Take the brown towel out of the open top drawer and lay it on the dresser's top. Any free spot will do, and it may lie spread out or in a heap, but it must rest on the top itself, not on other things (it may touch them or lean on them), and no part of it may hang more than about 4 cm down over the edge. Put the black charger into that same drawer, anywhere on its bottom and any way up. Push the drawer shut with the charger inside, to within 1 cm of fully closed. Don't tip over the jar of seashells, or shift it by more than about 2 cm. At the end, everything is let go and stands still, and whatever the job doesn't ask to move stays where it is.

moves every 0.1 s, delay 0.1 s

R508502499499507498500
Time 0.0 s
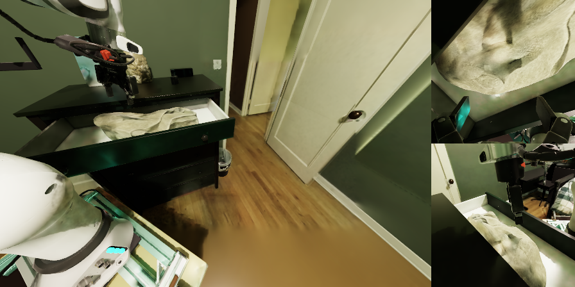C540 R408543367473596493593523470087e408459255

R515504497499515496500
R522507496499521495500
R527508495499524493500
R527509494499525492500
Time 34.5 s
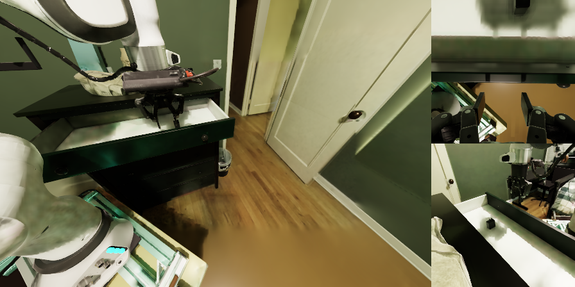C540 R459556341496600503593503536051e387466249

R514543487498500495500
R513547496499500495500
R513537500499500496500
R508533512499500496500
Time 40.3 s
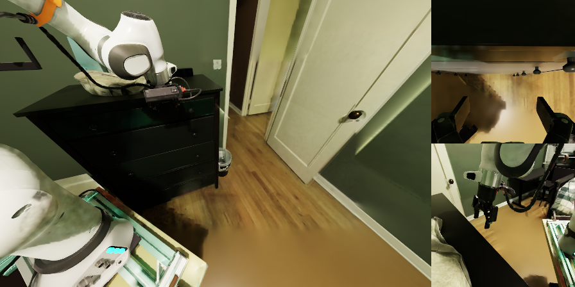C540 R441566394488593534593499536087e409457273

R502499487
R501497492
R500498497
hold
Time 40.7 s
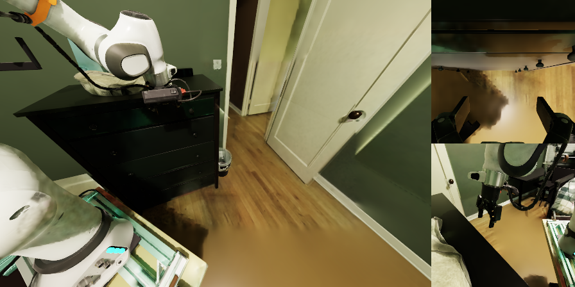C540 R441566390487594532593501536087e408457270

hold
R500501502
R500501502
R500501502
R500501502
R500501502
R500501502
R500501502
R500501502
R500501502
R500501502
R500500502
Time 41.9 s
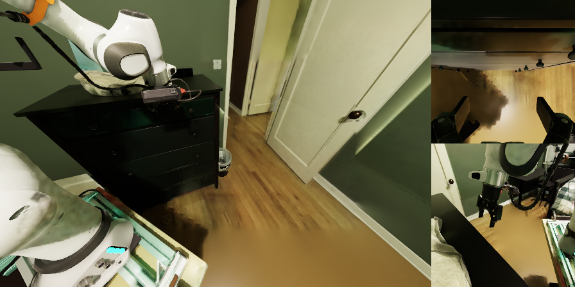C540 R441566389487594532593500536087e408457270

R500500503
R500499503
R500499503
R500499502
hold
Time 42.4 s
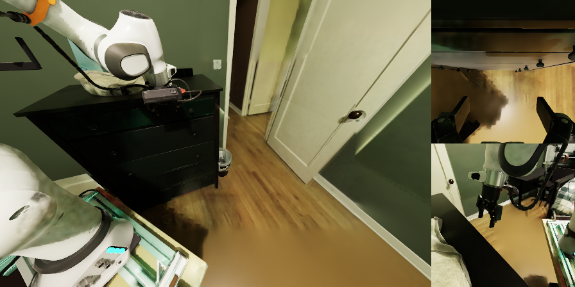C540 R441566390487594531593501536087e408457270

hold
hold
hold
hold
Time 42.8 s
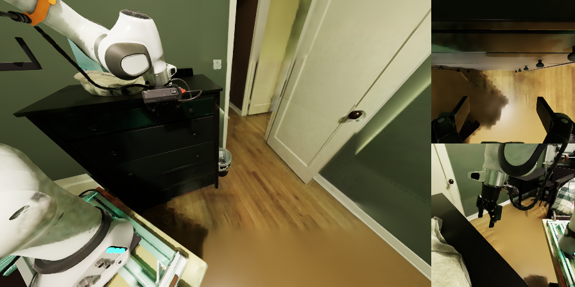C540 R441566390487594532593501536087e408457270

done
